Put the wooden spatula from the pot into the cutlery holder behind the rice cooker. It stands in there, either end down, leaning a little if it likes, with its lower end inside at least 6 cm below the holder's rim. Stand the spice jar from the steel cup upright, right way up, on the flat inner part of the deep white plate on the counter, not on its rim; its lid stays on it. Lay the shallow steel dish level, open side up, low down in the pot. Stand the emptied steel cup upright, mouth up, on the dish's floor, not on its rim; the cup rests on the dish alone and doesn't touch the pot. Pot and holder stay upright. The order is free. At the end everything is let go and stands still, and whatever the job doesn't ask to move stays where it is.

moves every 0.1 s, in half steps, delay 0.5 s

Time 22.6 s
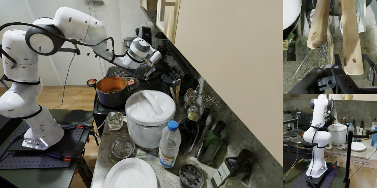C536 R556596407572550451558496581046e408529388

hold
hold
hold
hold
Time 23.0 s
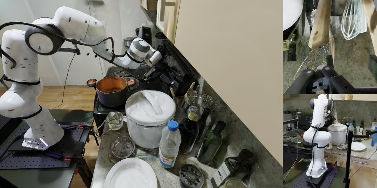C536 R556597407572550451558497581054e408528388

R477486509
R451472515
R451470517
R429476514503500503500
R412486508505500507500
R398496505506500512500
R417498504504500509500
R413502503505498513500
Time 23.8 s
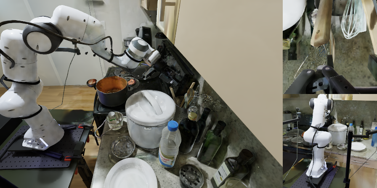C536 R553594408572550452557497582054e405526388

R411508502509496516500
R403512502510492521500
R423508503509492516500
R420508500507492516500
